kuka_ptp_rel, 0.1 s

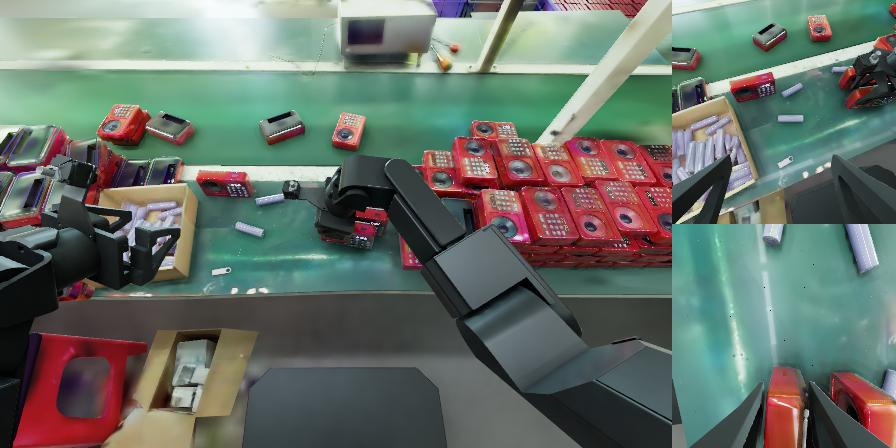R joints -28 -1 31 -69 -14 54 71, 529 48 63, 9 35 -93, 99 -11 5, 34. L joints -18 -27 18 130 40 -13 -66, 420 281 242, 73 -25 -64, -34 -94 -1, 77. Torso joints 40. Base. Camera 218 24 597, 50 0 -86, 0 -100 0

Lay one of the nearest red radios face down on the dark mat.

R: PTP_REL {A1 0.90, A2 0.18, A3 -0.03, A4 -1.46, A5 0.02, A6 -0.77, A7 1.17}
R: GRIP(0.0)
L: GRIP(78.2)
